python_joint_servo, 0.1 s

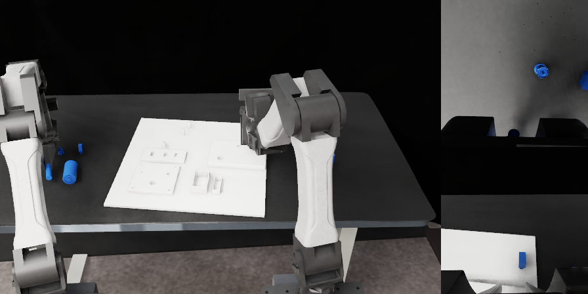R joints 11 109 51 35 13 5, 489 -185 50, 92 -4 -38, -3 -100 1, 31. L joints 14 139 122 -75 -1 0, 410 351 30, -2 1 -100, 24 -97 -1, 12. Camera -542 -43 776, 81 -4 -59, -5 -100 0
right.servo_j([0.200, 1.909, 0.891, 0.618, 0.220, 0.080])
right.gripper.move(0.031)
left.servo_j([0.237, 2.429, 2.136, -1.303, -0.009, -0.005])
left.gripper.move(0.012)

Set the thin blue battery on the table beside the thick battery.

right.servo_j([0.181, 1.905, 0.895, 0.632, 0.229, 0.095])
right.gripper.move(0.030)
left.servo_j([0.245, 2.472, 2.153, -1.308, 0.004, 0.002])
left.gripper.move(0.000)
